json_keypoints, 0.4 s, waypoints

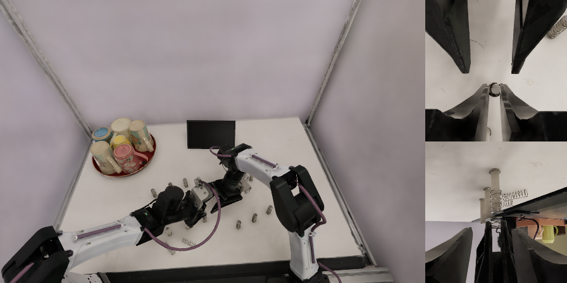R 264 -36 89, -27 42 -87, -87 -49 3, 46. L 242 -8 88, 42 -71 -56, -86 -51 1, 15. Camera -105 -46 859, 66 -1 -75, -5 -100 -3
{"right": {"points": [296.2, -86.8, 192.9, 292.8, -20.0, 87.9, 235.2, -52.7, 89.9]}, "left": {"points": [191.7, 78.0, 155.4, 227.0, -16.6, 88.2, 257.0, 1.2, 87.9]}}

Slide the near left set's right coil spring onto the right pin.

{"right": {"points": [300.8, -94.5, 201.2, 294.6, -27.9, 96.3, 238.0, -61.2, 99.1]}, "left": {"points": [193.1, 75.6, 135.7, 227.6, -18.8, 68.1, 256.1, -2.3, 67.5]}}
